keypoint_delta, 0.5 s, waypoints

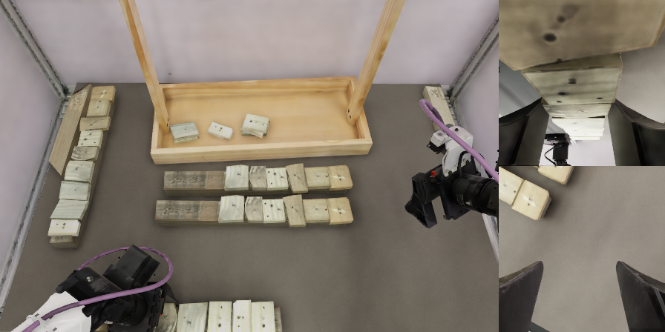R 342 677 328, -35 72 60, 87 0 50, 80. L -171 831 125, 16 99 -1, 6 0 100, 62. Camera 875, -1 86 51, 100 1 0

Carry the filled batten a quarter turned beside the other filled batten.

R500500500496500498504500502 L503465505502500461504501544
